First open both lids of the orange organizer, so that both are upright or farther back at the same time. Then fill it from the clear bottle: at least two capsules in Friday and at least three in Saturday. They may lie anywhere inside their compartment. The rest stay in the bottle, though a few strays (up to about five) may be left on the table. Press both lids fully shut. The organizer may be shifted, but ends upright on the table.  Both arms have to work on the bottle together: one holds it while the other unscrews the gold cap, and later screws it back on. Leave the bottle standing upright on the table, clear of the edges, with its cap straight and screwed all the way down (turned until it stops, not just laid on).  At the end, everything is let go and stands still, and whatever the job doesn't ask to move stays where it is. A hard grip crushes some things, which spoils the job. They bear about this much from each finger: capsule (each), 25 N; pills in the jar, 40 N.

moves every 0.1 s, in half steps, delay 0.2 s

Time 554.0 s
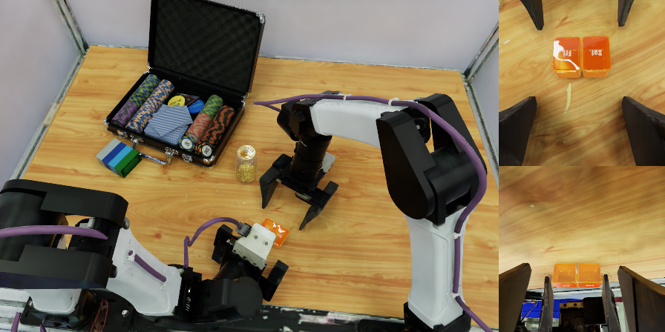C557 R521677335481594473580498439086 L510676315549532581584506446087

L514494529513498489500
L508494525511500493500
L506494524512500495500
L506496524512500497500
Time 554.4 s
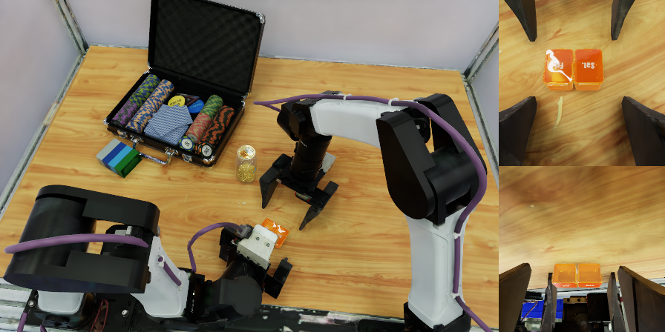C557 R521677335481594473580498439086 L512676317551525582584504447087

L506498528512500497500
L504500526510500497500
L502500522508500499500
L499500516
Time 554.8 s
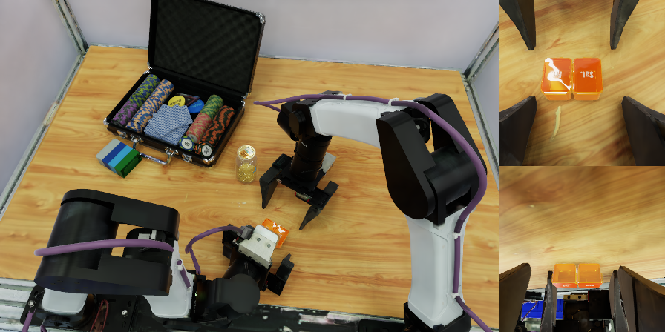C557 R521677335481594473580498439086 L514676319551520584585504447087

L497500512
L497500510
L497500510
L499500508
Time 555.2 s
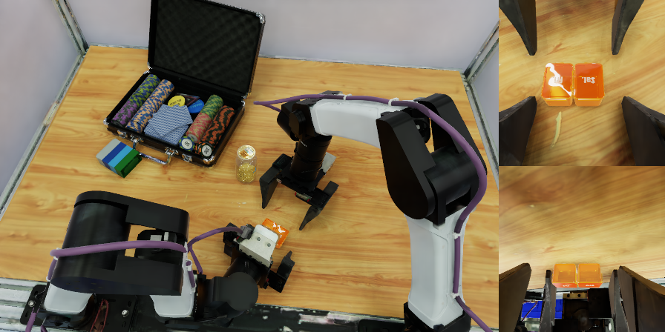C557 R521677335481594473580498439086 L514676320551519584585504448087

hold
hold
hold
hold
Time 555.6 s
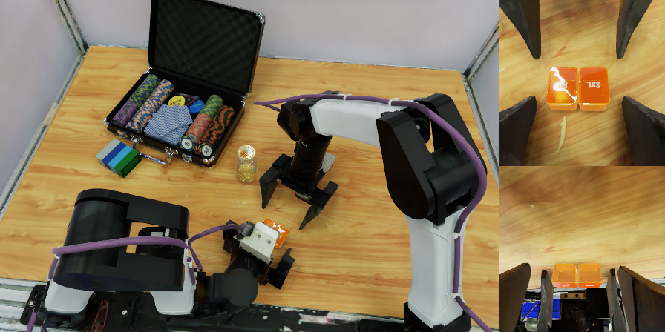C557 R521677335481594473580498439086 L514676322551518584585506448087

L498502498498500500494
L496502500500500500494
L496502500500500500489
L496502500500500500489
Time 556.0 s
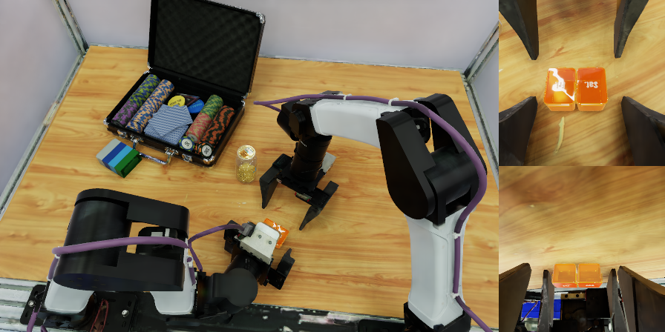C557 R521677335481594473580498439086 L514676321552518584584506447081

L496502500500500500489
L496502500500500500489
L496502500500500500489
L498502500500500500489
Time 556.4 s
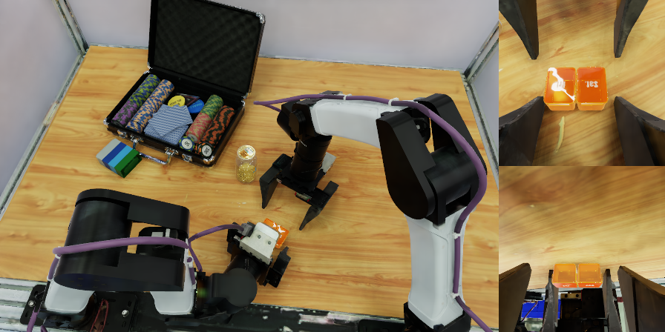C557 R521677335481594473580498439086 L514676321552518584584505447065

L498500500500500500489
L500500500500500500489
L500500500500500500489
L500500500500500500494
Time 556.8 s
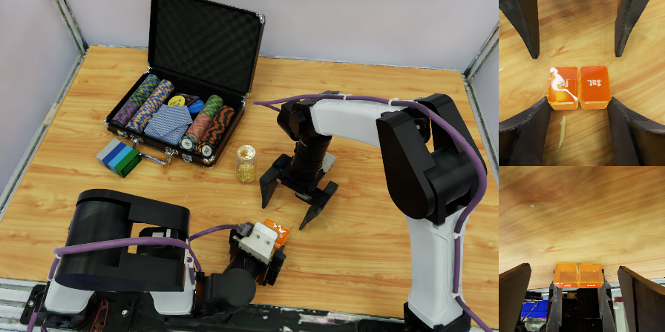C557 R521677335481594473580498439086 L514676321552518584584505447056

L500500500500500500494
L500506500500500500494
L500510500500500500504
L500510500
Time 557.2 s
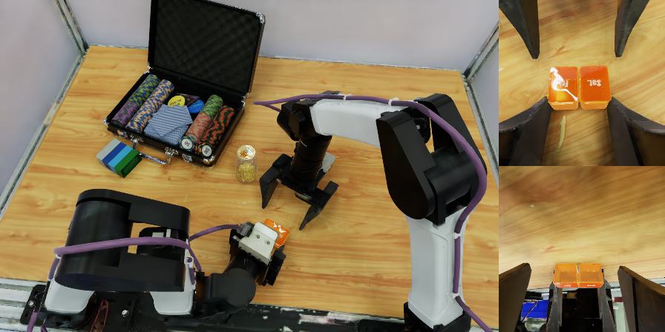C557 R521677335481594473580498439086 L514676321552518584584505447056

L498510500
L498510500
L498510500
L498510500
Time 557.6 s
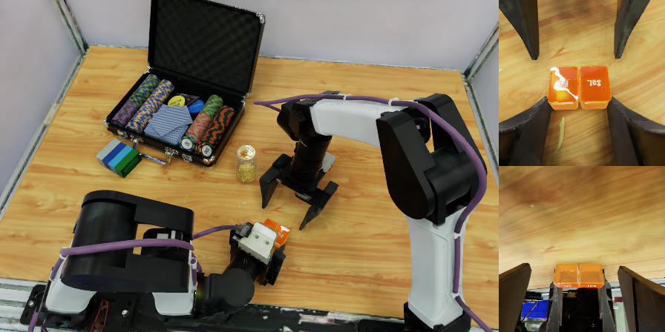C557 R521677335481594473580498439086 L514676322552517584585504447056

L498510500
L498510500
L498510500
L498510498
R500500500498500502480 L498510500
R500502498496498504480 L498510500
R500502498494498504464 L496510500
R498502494493496507478 L496508500
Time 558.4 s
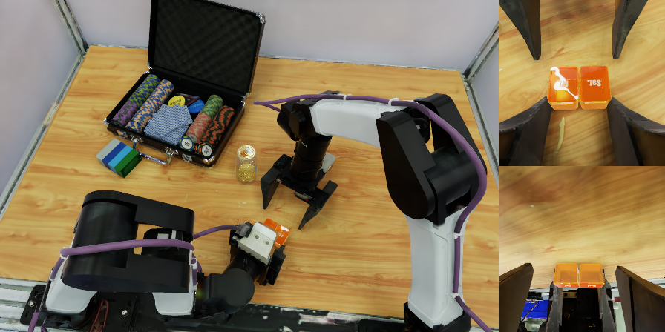C557 R521677335481594473580499440065 L514676322552517584585504447056

R500504494491496507463 L496508500
R500504494489496507478 L496510500498500506500
R497504490488498505484 L496508500
R493506487490498505500 L496508500
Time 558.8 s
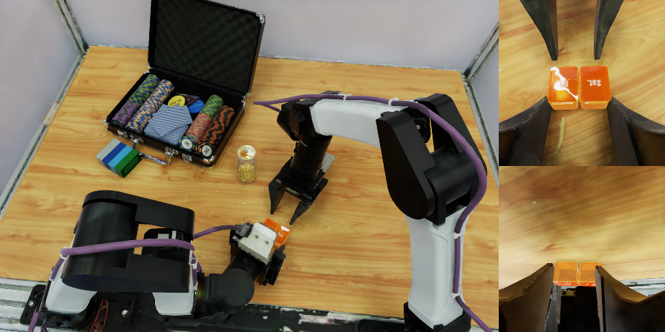C557 R520676334480594472581500441025 L514676322552517584585504447056

R495510486490500503500 L498506500
R493510483490500501500 L498506500
R492510479490500501500 L498506500
R492512479490500501500 L498506500
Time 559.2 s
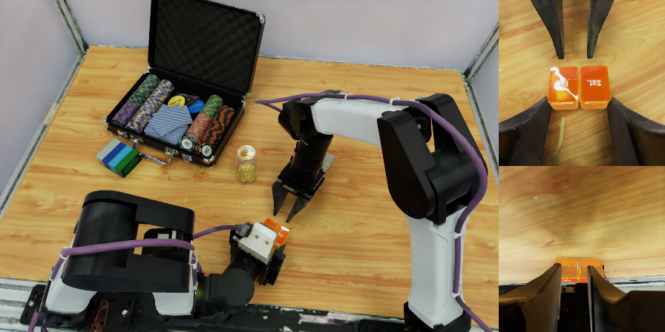C557 R520676334478593471581501441025 L514676322552517584585504447056

R490512475490500501500 L498506500
R490512471492500501500 L498506500
R490512471492500501500 L498506500
R494512476492502501500 L498506500
R493506487494502500500 L498506500
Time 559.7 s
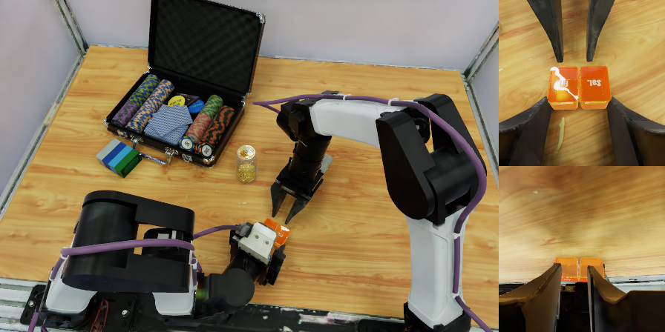C557 R519676332479593469582500443025 L514676322552517584585504447056

R493506489494504500500 L498506500
R495506488494504500500 L498506500
R495506490496504500500 L498506500
R495506490 L498506500
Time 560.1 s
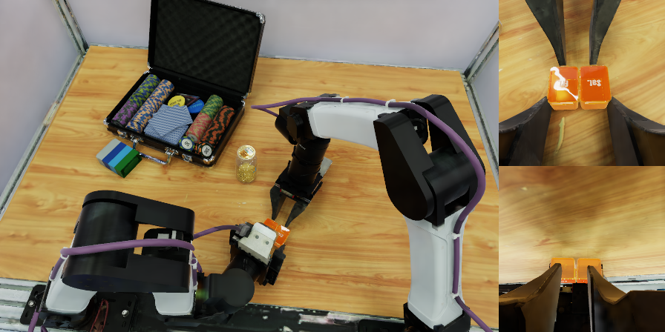C557 R519676332479593469582499442025 L514676322552517584585504447056

R497506490 L498506500
R498504494 L498506500
R498502494 L498506500
R498500494 L498506500
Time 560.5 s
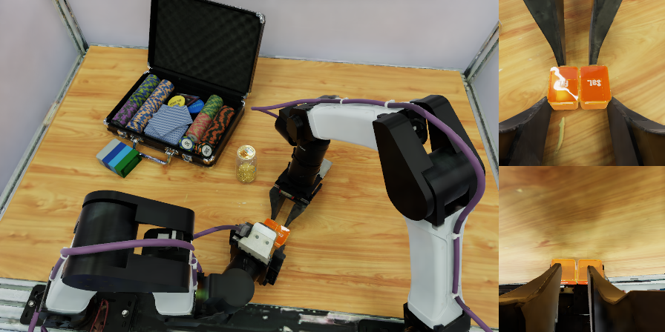C557 R519677331478592469581499441025 L514676322552517584585504447056

R498500494 L498506500
R497492492 L498506500
R497484492 L498506500
R495476492 L498506500
R495470490 L498506500
R493464489494500502500 L498506500
R491460487490500505500 L498506500
R491456485487500507500 L498506500
R488452481483500509500 L498506500
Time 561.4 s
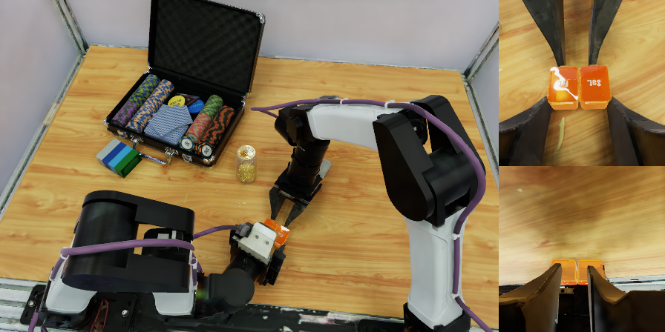C557 R519677331479593469581499441025 L514676322552517584585504447056

R486452479479500512500 L498506500
R484452475477500514500 L498506500
R484454477477500514500 L498506500
R484460477479500514500 L498506500
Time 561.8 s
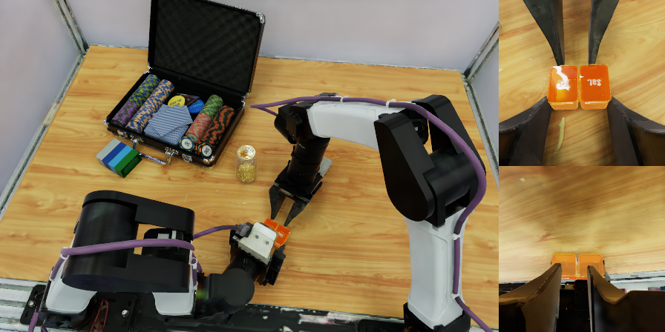C557 R518674331479592468581498441025 L514676322552517584585504447056

R486464477481500514500 L498506500
R486468477481498514500 L498506500
R486470479483498513500 L498506500
R486470479483498513500 L498506500
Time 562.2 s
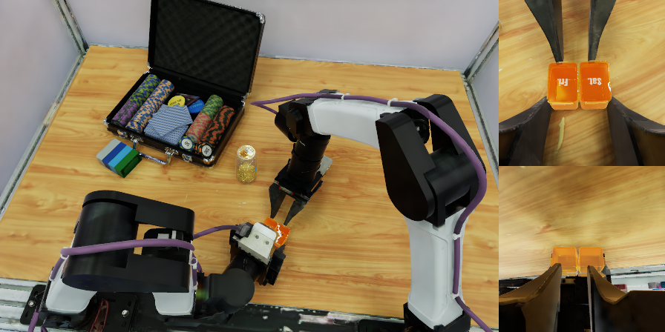C557 R518673331478592467581498441025 L514676322552517584585504447056

R486474479483500511500 L498506500
R488478481485500509500 L498506500
R491486483487502507500 L498506500
R495494486490502505500 L498506500
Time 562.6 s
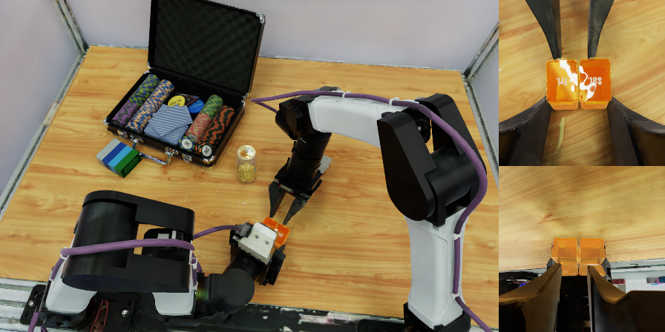C557 R517670330474589463581499442025 L514676322552517584585504447056

R497502492494502500500 L498506500
R502506498 L498506500
R504510502 L498506500
R506510505503500494500 L498506500
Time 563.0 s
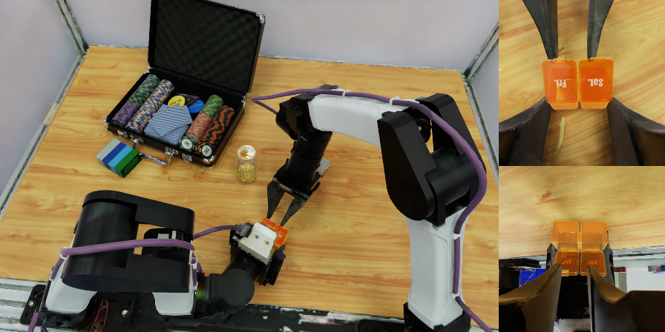C557 R516668328471586458581499441025 L514676322552517584585504447056

R509510507505498494500 L498506500
R509510509507498493500 L498506500
R509510509507498493500 L498506500
R504510498507498493500 L498506500
R499510488505498494500 L498506500
R497508488506498496500 L498506500
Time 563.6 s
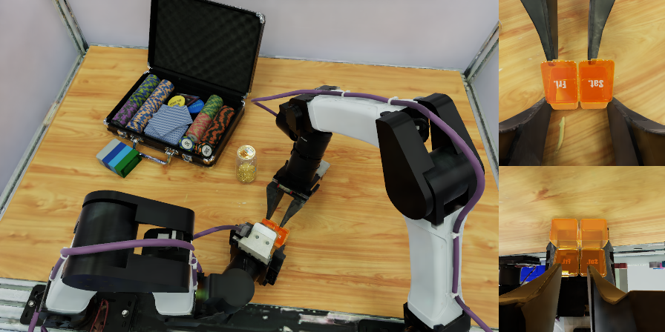C557 R515668327471586457581498441025 L514676322552517584585504447056

R497504484509500493500 L498506500
R495498484515502493500 L498506500
R497494486515502493500 L498506500
R498482498527502490500 L498506500
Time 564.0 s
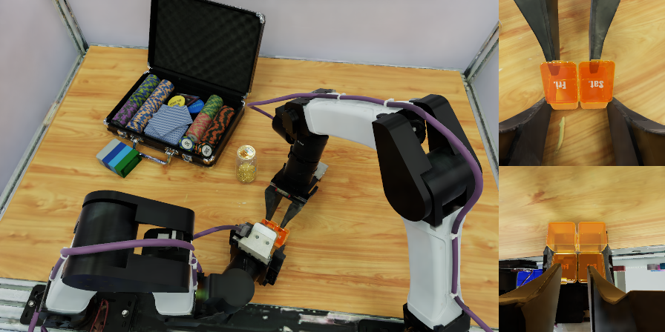C557 R515671325475587458582495442025 L514676322552517584585504447056

R498472504535502485500 L498506500
R500468506543502480500 L498506500
R503466508546504478500 L498506500
R503472508535504487500 L498506500
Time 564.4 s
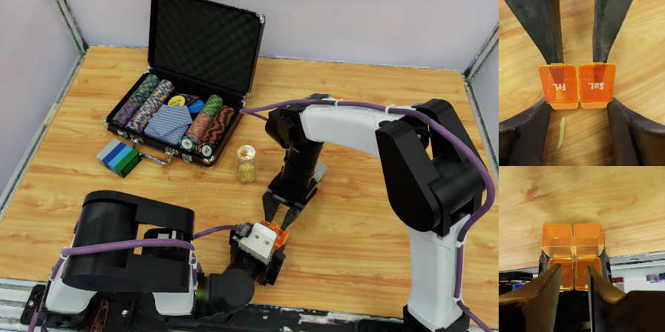C557 R515669324484594470582496443025 L514676322552517584585504447056

R503482508523506492500 L498506500
R503490508514506499500 L498506500
R503494508510506499500 L498506500
R503494508510504501500 L498506500
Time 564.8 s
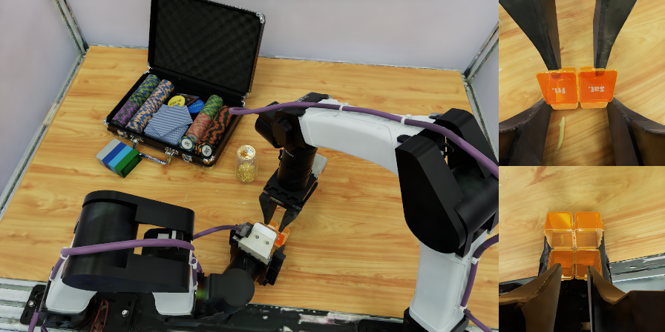C557 R515667324488597478582497443025 L514676322552517584585504447056

R503494508510504501500 L498506500
R501494508510502501500 L498506500
R499494508508500501500 L498506500
R497498510506500502500 L498506500
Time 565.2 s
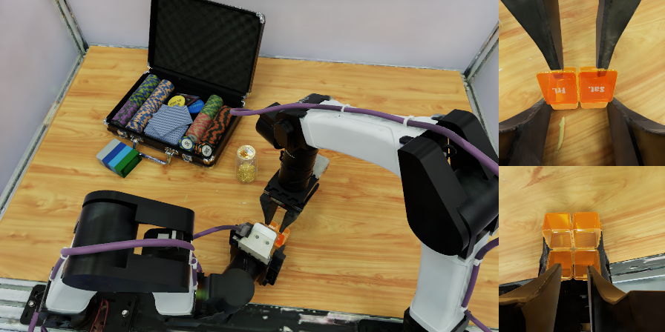C557 R515667324488597481581498441025 L514676322552517584585504447056

R497500508 L498506500
R497502508 L498506500
R499502508 L498506500
R498502506 L498506500
R500502506 L498506500
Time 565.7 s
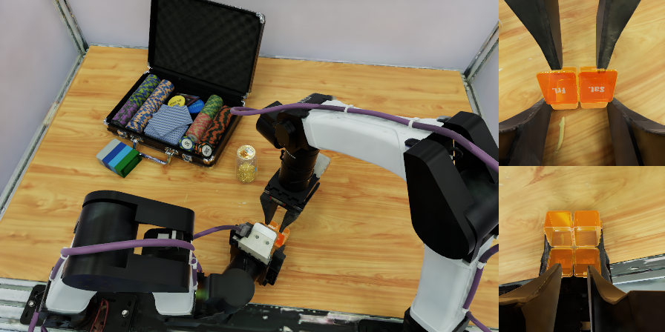C557 R515666325488598482581499441025 L514676322552517584585504447056

R500502504 L498506500
L498506500
L498506500
L498506500
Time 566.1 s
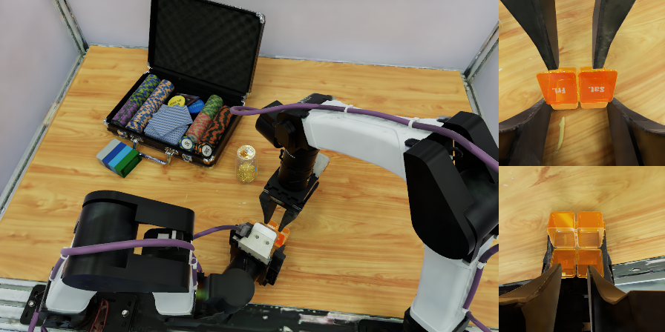C557 R515666325487598483581500441025 L514676322552517584585504447056

R497500490 L498506500
R493500483 L498506500
R488500479 L498506500
R486498481 L498506500
R484498477 L498506500
R482500471494500502500 L498506500
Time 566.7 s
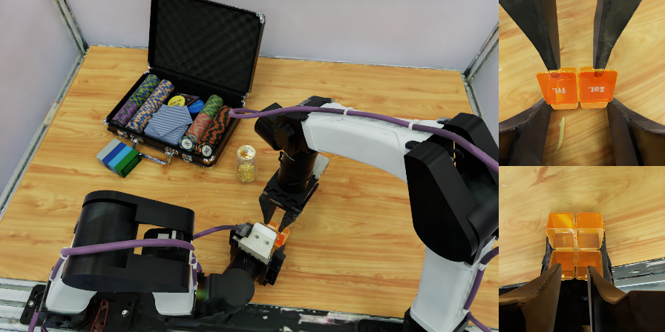C557 R515667325489598485581500441025 L514676322552517584585504447056

R481500467492500505500 L498506500
R479500464490500505500 L498506500
R479500462488500505500 L498506500
R481498463488500505500 L498506500
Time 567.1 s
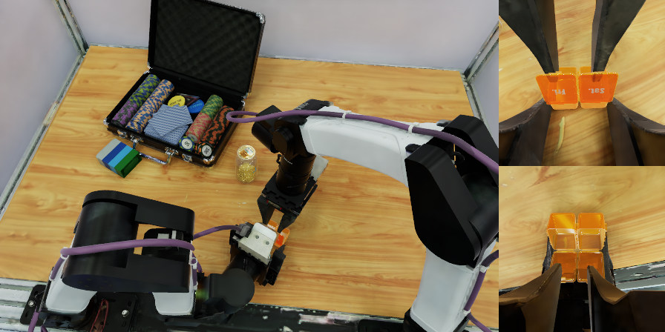C557 R514668324489598487581501441025 L514676322552517584585504447056

R483498463486498505500 L498506500
R483496465486498505500 L498506500
R483496467486498505500 L498506500
R485496467486498505500 L498506500
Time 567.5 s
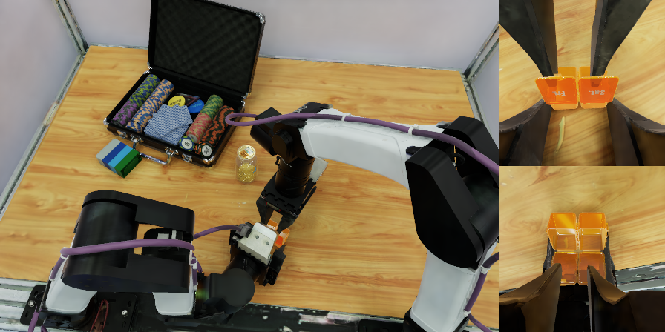C557 R513668324489599487581501441025 L514676322552517584585504447056

R485496467486498505500 L498506500
R485496469486498505500 L498506500
R488496471486498505500 L498506500
R488496473486500505500 L498506500
R488496473486500505500 L498506500
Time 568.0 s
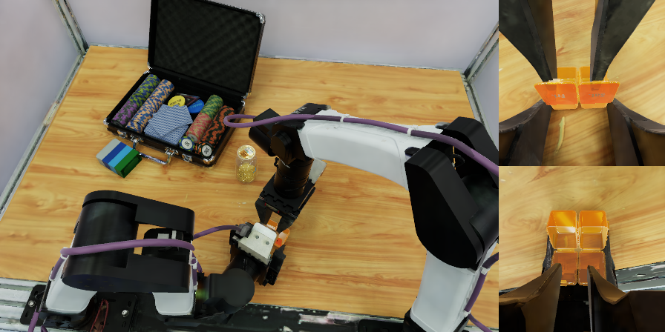C557 R513668323489599487581501441025 L514676322552517584585504447056

R485494467486500505500 L498506500
R483492463484500505500 L498506500
R481490459485498507500 L498506500
R481488459485500507500 L498506500
R483488461485500507500 L498506500
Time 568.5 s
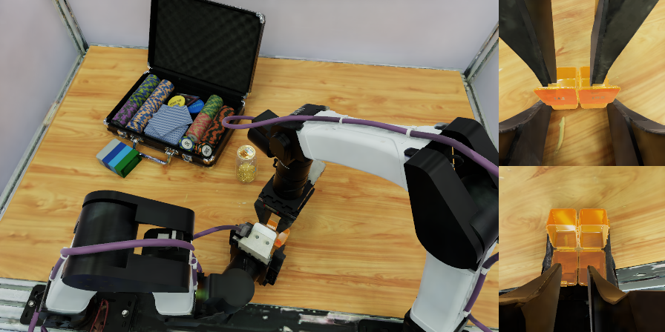C557 R512668323489599487581501441025 L514676322552517584585504447056

R485488465485500507500 L498506500
R488488471485500507500 L498506500
R492490475486500505500 L498506500
R496492478488500503500 L498506500
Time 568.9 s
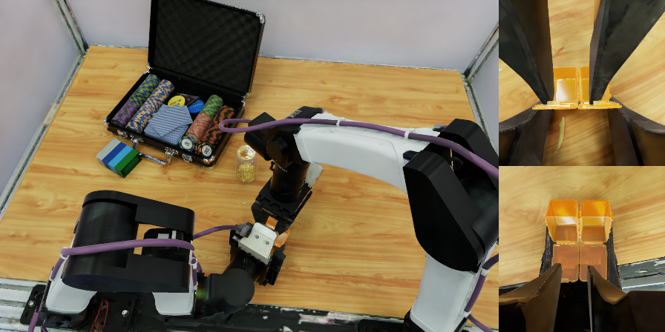C557 R511668320488598485581501441025 L514676322552517584585504447056

R501494484492500501500 L498506500
R503496490 L498506500
R504498496 L498506500
R506500502 L498506500
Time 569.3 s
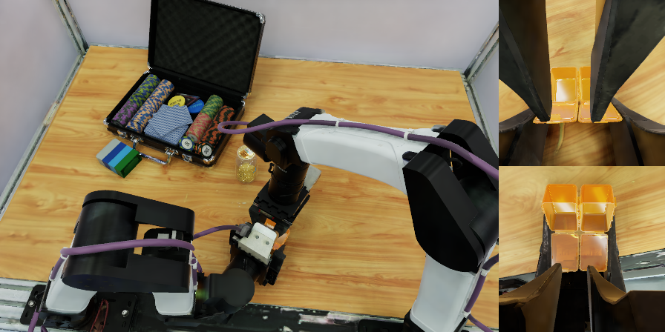C557 R509666317485597479581500441025 L514676322552517584585504447056

R507504511 L498506500
R507504517508502497500 L498506500
R505504518508502497500 L498506500
R505504516508500497500 L498506500
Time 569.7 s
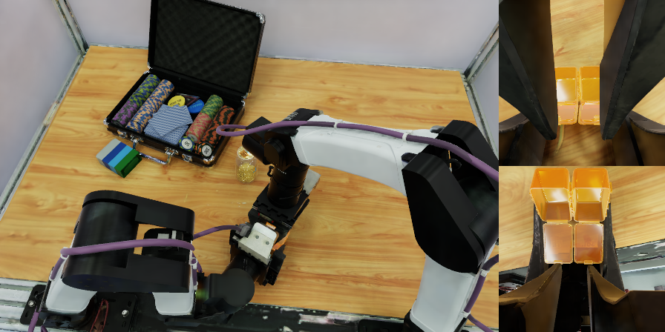C557 R509666315485596477581498442025 L514676322552517584585504447056

R503504514506500500500 L498506500
R501502512 L498506500
R501502510 L498506500
R501502510 L498506500
R501502508 L498506500
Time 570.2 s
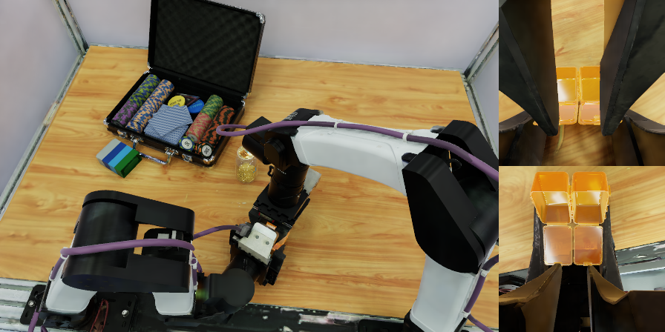C557 R510666316486597478581499442025 L514676322552517584585504447056

L498506500
L498506500
L498506500
L498506500
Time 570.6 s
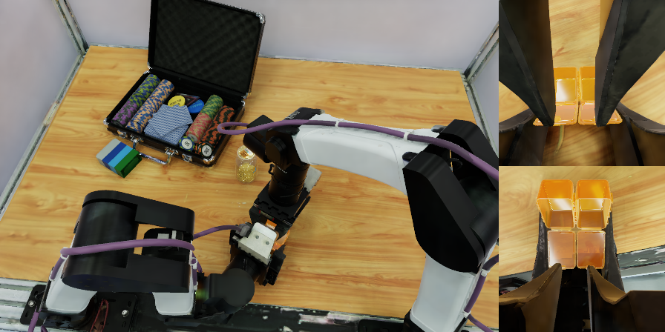C557 R510667317486597480581500441025 L514676322552517584585504447056

L498506500
L498506500
L498506500
R502480502502498500500 L498506500498498504519
R502458506 L498506500498498504519
R512448521514488505500 L498506500498498504516
R519440539527482508500 L494506500
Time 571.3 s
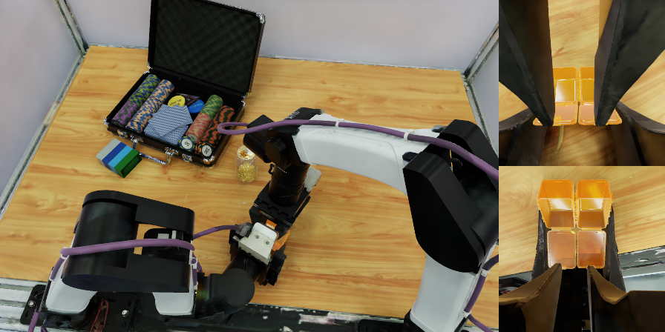C557 R510665317486597480581500442025 L515676321552517584584504447073

R525444554537474513500 L482496481498498504510
R529450562543468514500 L471486462498498504510
R523466558545466514505 L458460457491496507510
R518480553545466512505 L452434458485492509500
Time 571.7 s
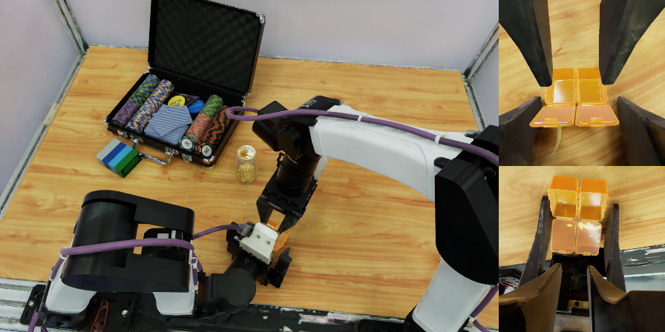C557 R514658322482598491585511449025 L514676321552518584585504447083

R511492539537470509500 L461430471484492505500
R505496536533474507509 L466416483480486502500
R499498536533476509509 L465424489477484508500
R499498534535476509506 L467412491473484510500
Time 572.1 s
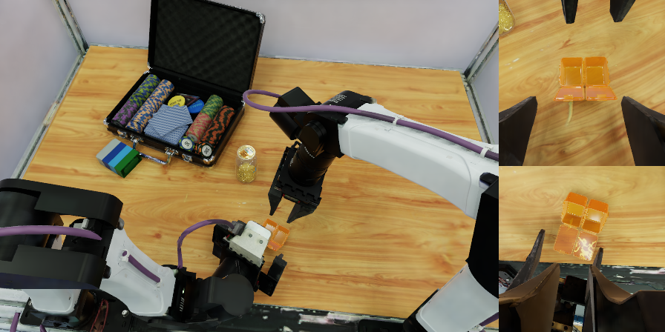C557 R517655326476597505590524464031 L507668316549527583585504448086

R496498530529482508500 L479422492478486502500
R495492535533480511508 L474430504472486506500
R493492539539476513508 L467438519467484513500
R495496535535478511507 L476438520469486509500
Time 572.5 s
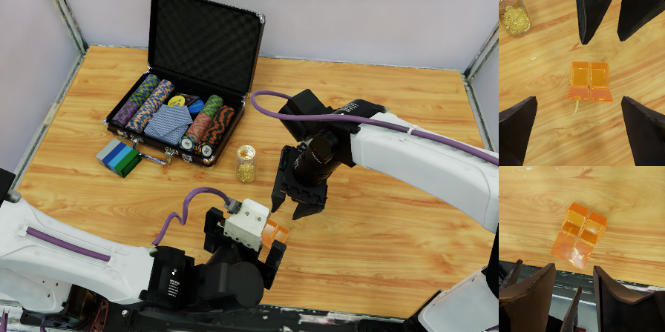C557 R518655328472595513592530476039 L505657315543540581588503452086

R493490541541476513509 L491428533466484503495
R490488547545474516509 L494440545462486503495
R491490541537478513506 L499454540468488503500
R489486543539476515509 L508460550468490503495
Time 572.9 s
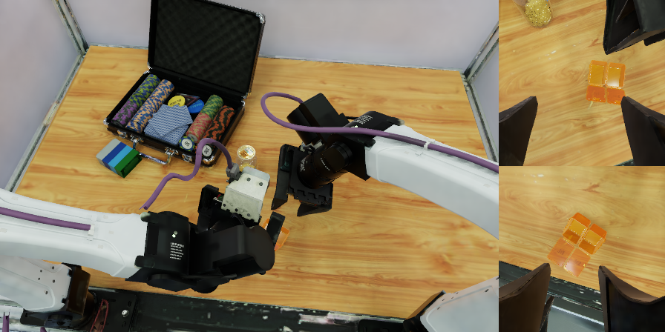C557 R521656330465590525592538493053 L501649323528558576593503463082

R484482545542474517509 L514472549466494505495
R485486539537476515506 L520470549470494500500
R485484537540474517509 L519462563470492500495
R481478542544470518508 L521460560468494503495
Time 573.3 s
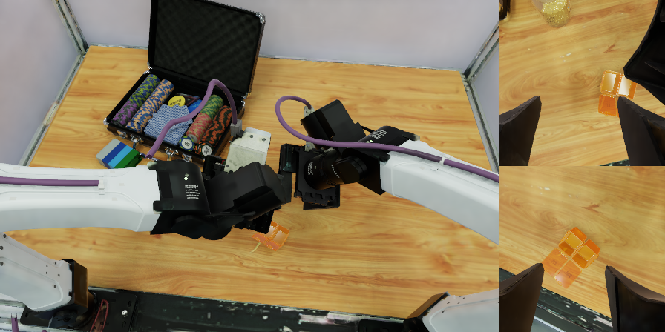C557 R522657333460586532591541505061 L500647332518572567596503471077

R481480538540474517506 L525458554472498502500
R479478542544470518509 L519462565472496502495
R476476546548468522509 L511468561468496505495
R477478538540472519506 L514468545478500502500
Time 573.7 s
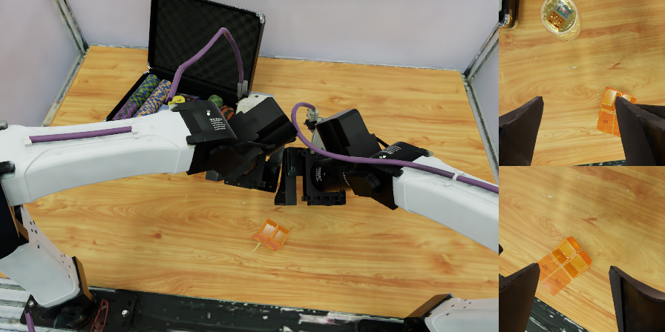C557 R523657335452579539588543520071 L502645342510583555597503477072

R473478540544470520500 L508476544482500501500
R468474545548466522500 L501482534482502503500
R468482549554464524500 L504482544484500501500
R466486553556462523500 L499488556486498499500
